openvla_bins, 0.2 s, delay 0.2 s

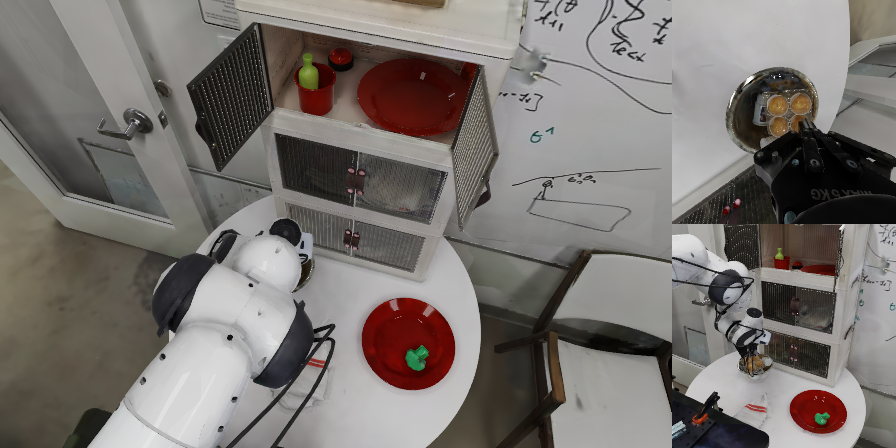R -186 83 1242, -22 20 95, -68 -74 0, 1. Camera 1224, 0 -54 -84

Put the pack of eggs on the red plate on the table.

130 130 130 127 133 124 119
